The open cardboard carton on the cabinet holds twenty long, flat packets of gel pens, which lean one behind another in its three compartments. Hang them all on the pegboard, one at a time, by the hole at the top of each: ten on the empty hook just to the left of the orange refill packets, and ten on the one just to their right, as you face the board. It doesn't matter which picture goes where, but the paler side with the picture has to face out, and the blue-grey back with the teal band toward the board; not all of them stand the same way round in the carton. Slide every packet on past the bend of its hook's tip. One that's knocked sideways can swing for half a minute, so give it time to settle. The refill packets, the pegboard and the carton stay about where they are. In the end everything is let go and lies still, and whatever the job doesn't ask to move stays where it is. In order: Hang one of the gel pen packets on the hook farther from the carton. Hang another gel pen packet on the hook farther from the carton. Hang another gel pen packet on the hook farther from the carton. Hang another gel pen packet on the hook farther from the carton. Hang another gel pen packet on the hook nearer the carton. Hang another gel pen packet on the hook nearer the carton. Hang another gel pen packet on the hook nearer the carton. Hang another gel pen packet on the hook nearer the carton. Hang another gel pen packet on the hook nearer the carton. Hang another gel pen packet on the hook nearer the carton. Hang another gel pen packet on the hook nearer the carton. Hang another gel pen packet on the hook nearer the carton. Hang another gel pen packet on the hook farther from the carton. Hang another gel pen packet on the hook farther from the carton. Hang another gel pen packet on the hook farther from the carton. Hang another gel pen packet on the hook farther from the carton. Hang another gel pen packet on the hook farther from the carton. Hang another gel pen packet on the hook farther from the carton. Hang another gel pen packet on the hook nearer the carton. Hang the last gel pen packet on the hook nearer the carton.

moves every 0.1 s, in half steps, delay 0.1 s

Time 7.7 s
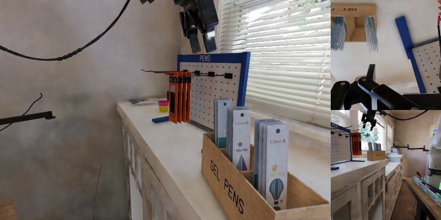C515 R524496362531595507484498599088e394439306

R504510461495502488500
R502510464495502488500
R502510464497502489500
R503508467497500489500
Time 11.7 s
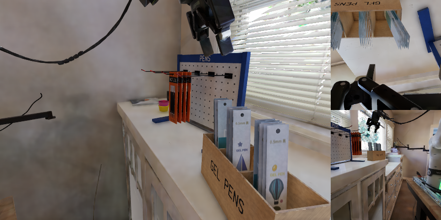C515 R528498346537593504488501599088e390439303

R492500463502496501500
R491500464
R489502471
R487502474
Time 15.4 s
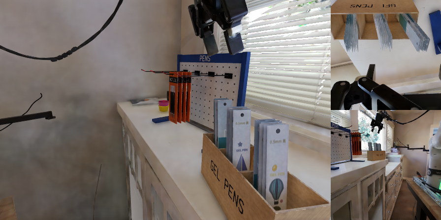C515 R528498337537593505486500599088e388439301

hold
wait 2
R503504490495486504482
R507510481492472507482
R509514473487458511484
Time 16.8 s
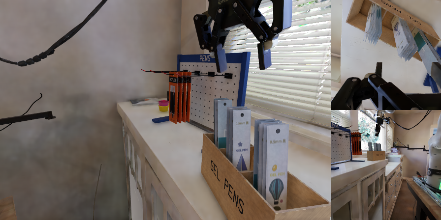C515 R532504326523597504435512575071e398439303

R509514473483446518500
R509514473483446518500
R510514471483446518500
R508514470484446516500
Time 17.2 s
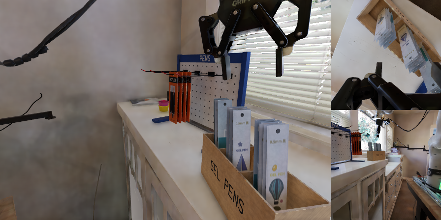C515 R534506322516599500417513555071e404440305

R509514468484446516500
R507512467481446517500
R508512466481446517500
R508512463481446517500
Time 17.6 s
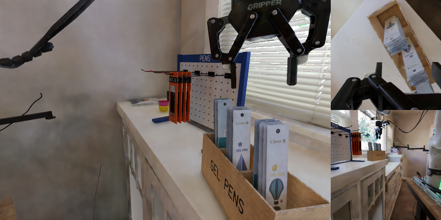C515 R536509318510599496405511530071e409441308

R508512458479446516500
R508514454477446516500
R508516451477446516500
R507528453478454515500
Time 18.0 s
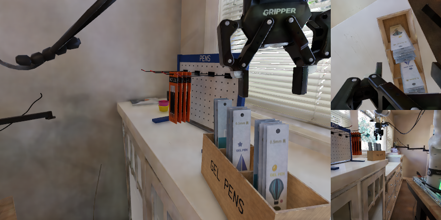C515 R538512314506599490400507503071e414442310

R506536455481464512500
R504538458485472510500
R501526466489480507500
R501522470492488502500
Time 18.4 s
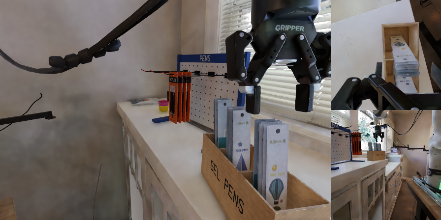C515 R539518311503599485401501487071e417443312

R499520474495492501500
R498520476496494500500
R497522477496496500500
R496524479
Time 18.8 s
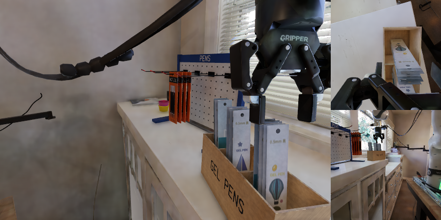C515 R540520309502599484401500485071e418444312

R493524480
R493524480
R493518480
R493512480
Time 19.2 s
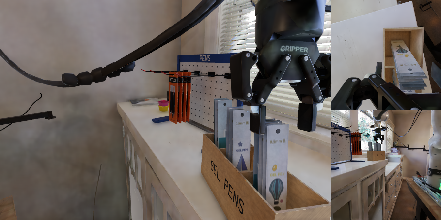C515 R540523309502599484401500485071e419444312

R494506483
R494504483
R494502487
R493500492
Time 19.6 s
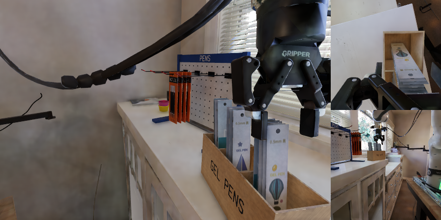C515 R540524307503598482401500485071e419444312

R492496498
R495494501
R494494503
R495496504
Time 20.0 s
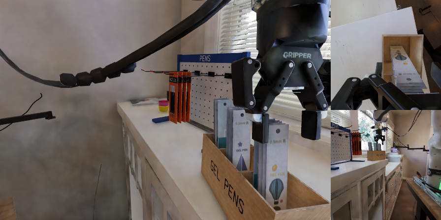C515 R539524306503598482401500484071e418444312

hold
hold
hold
hold
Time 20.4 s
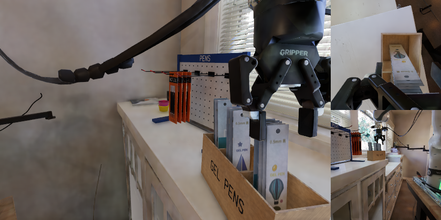C515 R539524307503598482401500484071e418443311

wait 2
R503500499500500500460
R503500499500500500460
R503500499500500500460
R503500499500500500460
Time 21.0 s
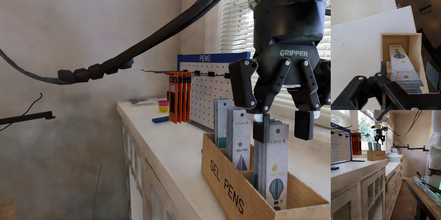C515 R539524307503598482401500484050e418443311

R503500499500500500469
R502500501500500500478
R502500501500500500486
R502500501500500500487
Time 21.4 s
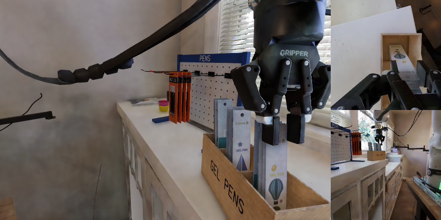C515 R539524307503598482401500484033e418443311

R502500501500500500487
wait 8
R503488499
R502474497
R501426503
R498384508
R493396508
R490428506
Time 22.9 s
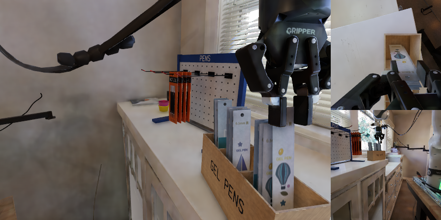C515 R541513307505598482401502484033e417443311

R487466502
R487490499
R487498499499500506490
R487498499
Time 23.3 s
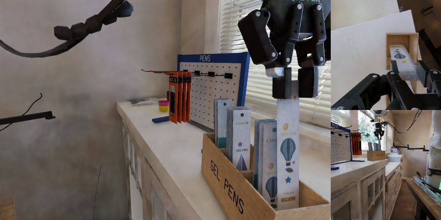C515 R540509308505598482401502484033e417443311

R491496499
R496496500
R499496502
hold
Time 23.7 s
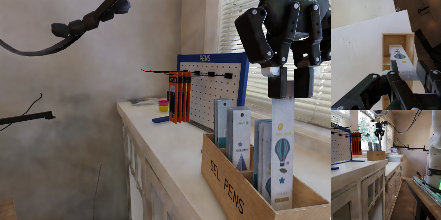C515 R539509307503598482401500484033e417443311

hold
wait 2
R500454504
R498408511
R473400507502510497490
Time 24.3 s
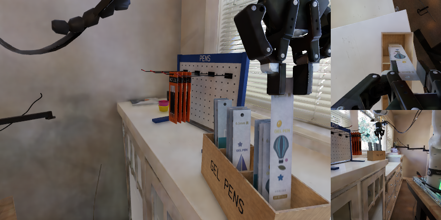C515 R538505308502598482401499484033e417443311

R449412500501522494490
R439444494501526494490
R419468497501532494490
R405484505502538492490
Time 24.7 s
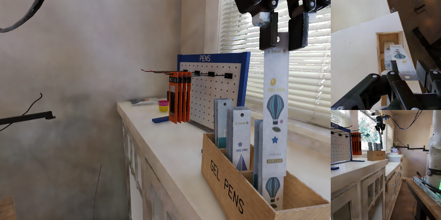C515 R533492308502598481400501494033e413442310

R404496509504536493490
R409508533504532493490
R417516556506530494490
R423524573506530494490
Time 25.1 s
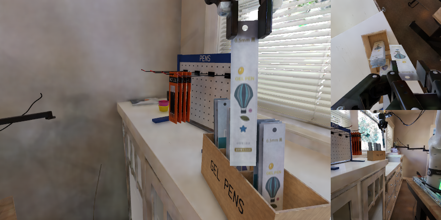C515 R522491311501599483401503511033e405440306

R441522558503524495490
R444522560505522496490
R445522563505524496490
R441524574505528496490
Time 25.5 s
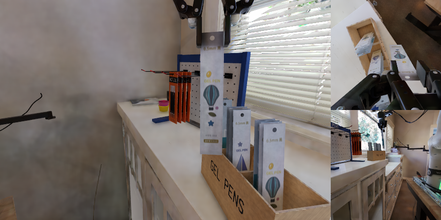C515 R515493321501599484402504522033e400439305

R449520563506522497490
R446522568506522497490
R444522572509524496490
R438524582511528497490
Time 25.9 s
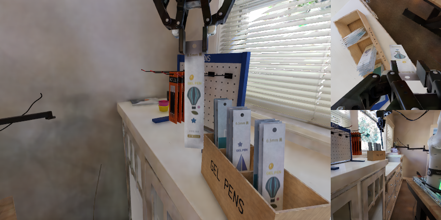C515 R510495331500599483405505531033e397439305

R446520568511522497490
R447520571511524497490
R446522573511526497490
R442524584512528495490
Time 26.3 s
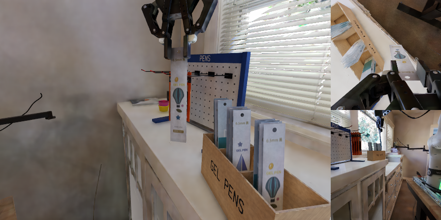C515 R505497340499599485409505540033e395439305

R451522569511522497490
R452522571512524495490
R452522574512526495490
R447524583513528494490
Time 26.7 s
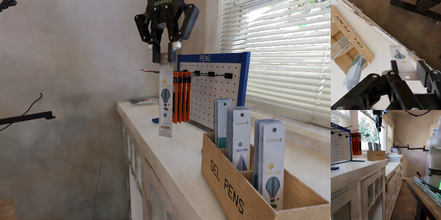C515 R498499351498599487414505551033e394439305

R455520569510522494490
R453522572510524494490
R452522574512526495490
R446524584512530495490
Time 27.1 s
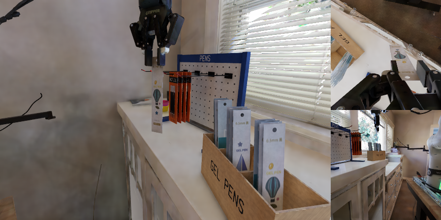C515 R492501362498599489420505559033e393439306

R456522567512524495490
R455522569512524495490
R453522572512526495490
R448524581512530495490
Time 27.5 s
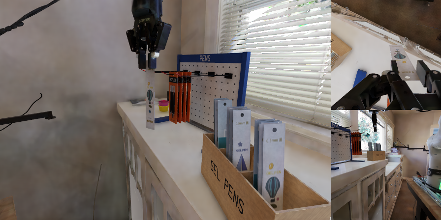C515 R488503371498600491425505567033e392439307

R455520566511524497490
R455522569511524497490
R457524574511526497490
R455526585511530497490
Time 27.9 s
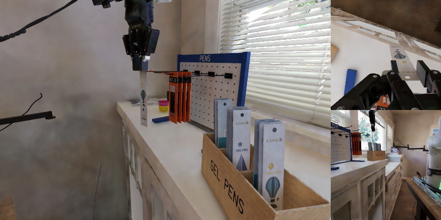C515 R481505382499600494434504575033e391439308

R468526590511530497490
R485524586510526499490
R499522573510524499490
R505516559509518501490
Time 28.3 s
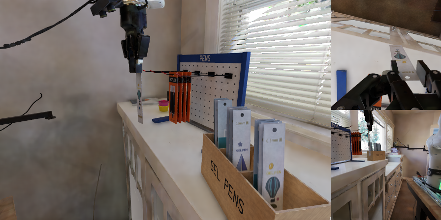C515 R477507393500600496442503582033e393439310

R517510547507514500490
R519506539506512501490
R522502534506510501490
R521502531506508501490
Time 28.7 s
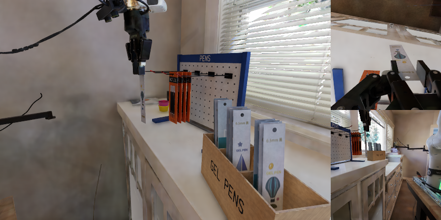C515 R479508398500600497446503584033e396439313

R521502528506508501490
R521504524506508501490
R519504523506508501490
R518504520504508500490
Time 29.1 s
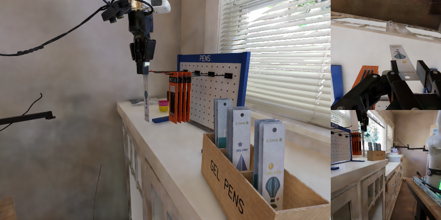C515 R482508400500600498446502584033e398439315

R514502515504508500490
R510502510504508500490
R507502508504506500490
R506502506504506500490
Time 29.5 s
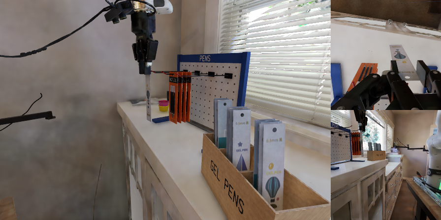C515 R483509401500600498447502585033e399440316

R504502505504506500490
R504502505504506500490
R501502505
R500502504
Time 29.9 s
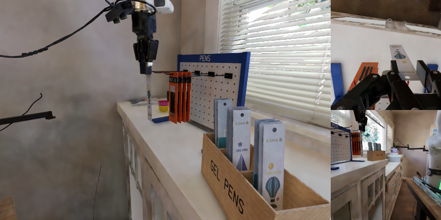C515 R484508402500600499449501586033e400440316

hold
hold
hold
hold
